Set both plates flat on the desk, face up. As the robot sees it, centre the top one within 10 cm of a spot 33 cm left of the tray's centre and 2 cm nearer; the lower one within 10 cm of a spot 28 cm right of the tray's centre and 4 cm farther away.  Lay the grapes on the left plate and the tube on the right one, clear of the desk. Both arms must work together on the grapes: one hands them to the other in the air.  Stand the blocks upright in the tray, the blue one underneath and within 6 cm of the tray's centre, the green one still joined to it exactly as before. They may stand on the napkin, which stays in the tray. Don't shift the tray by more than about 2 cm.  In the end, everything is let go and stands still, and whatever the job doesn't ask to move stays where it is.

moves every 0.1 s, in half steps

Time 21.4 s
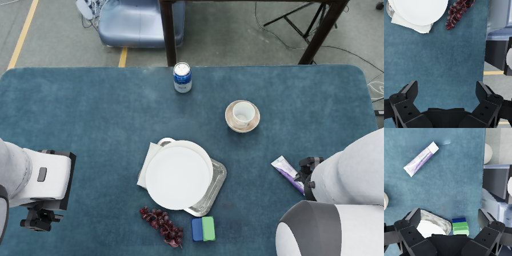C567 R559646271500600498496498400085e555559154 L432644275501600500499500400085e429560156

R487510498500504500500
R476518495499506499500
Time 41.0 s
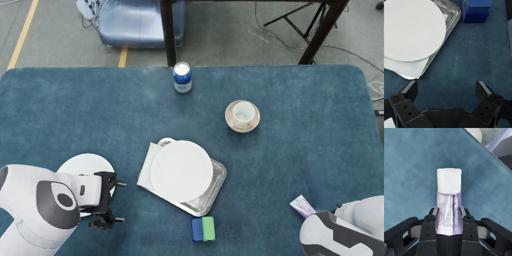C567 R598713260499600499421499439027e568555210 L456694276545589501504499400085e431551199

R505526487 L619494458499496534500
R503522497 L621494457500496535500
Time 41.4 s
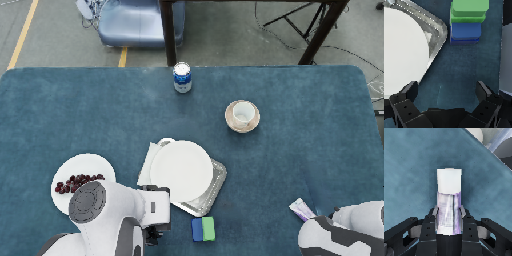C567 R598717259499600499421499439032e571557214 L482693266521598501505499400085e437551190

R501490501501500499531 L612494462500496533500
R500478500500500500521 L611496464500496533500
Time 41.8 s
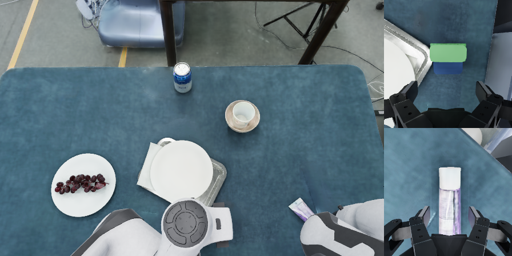C567 R598710260499600500421499439058e566554207 L502691259502600501507501400085e444552192

R454438521498512513500 L516500499497498506500
R426462532493522522500 L504502499
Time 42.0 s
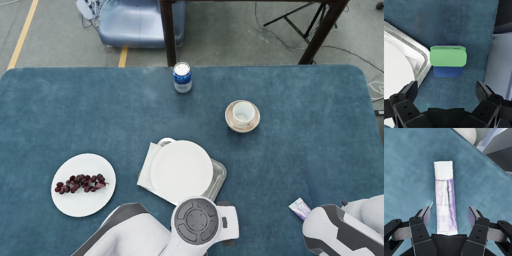C567 R592704262493600498417493445058e560552201 L503691259500600500507500400085e444552193

R399492555492528532500
R393500563493532534500
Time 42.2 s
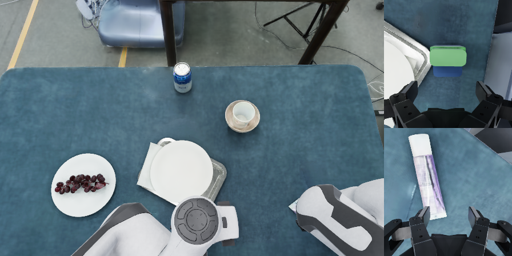C567 R581703268481598496413482455058e560553203 L503691259500600500507500400085e444552193

R386508562493534537460
R384508563493534537460
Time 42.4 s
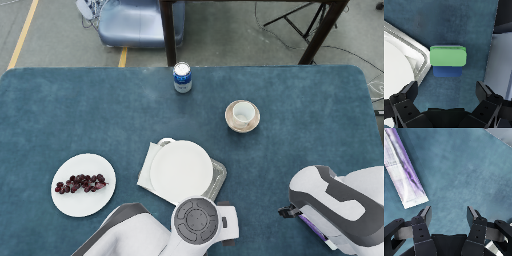C567 R569704274468595497411468467049e561554209 L503691259500600500507500400085e444552193

R387504563491534535463
R388504565491536535472
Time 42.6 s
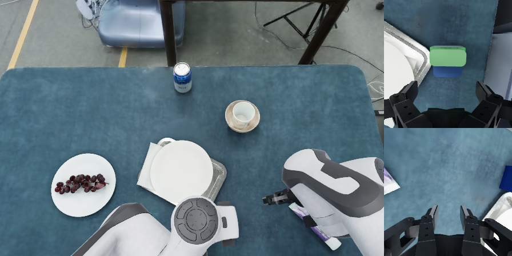C567 R557704281455589499413456480029e561555214 L503691259500600500507500400085e444552193

R388506562493534534482
R388506562494534535492
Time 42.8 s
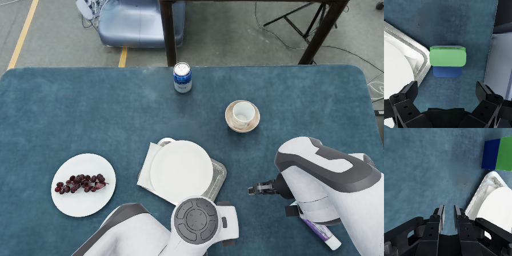C567 R544705287444583503417444493016e562558220 L503691259500600500507500400085e444552193

R394506559493534534500
R398504558493532531500
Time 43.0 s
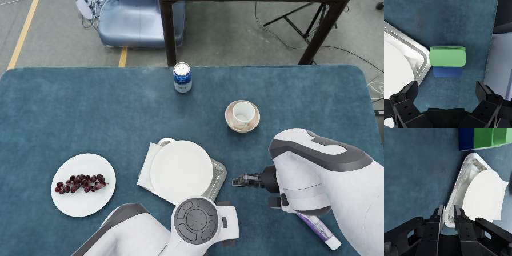C567 R533705293434575508425434505016e563560225 L503691259500600500507500400085e444552193

R429504541495522521500
R454502526498514513500
